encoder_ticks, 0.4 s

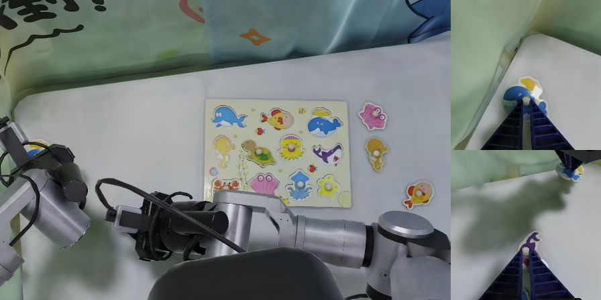R joints -37 -21 65 -97 -31 41 -90, 281 157 46, 22 73 -65, 96 -28 0, 11. L joints -27 50 -43 -105 11 74 8, 436 307 54, 56 27 -78, 43 -90 0, 11. Camera 123 -13 1134, 24 -4 -97, -15 -99 0
1628,1806,2792,942,1698,2519,1029,11,1743,2619,1561,856,2175,2892,2144,11

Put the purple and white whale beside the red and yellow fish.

1880,1654,2689,708,1908,2546,1166,0,1743,2511,1487,761,2080,2969,2204,0
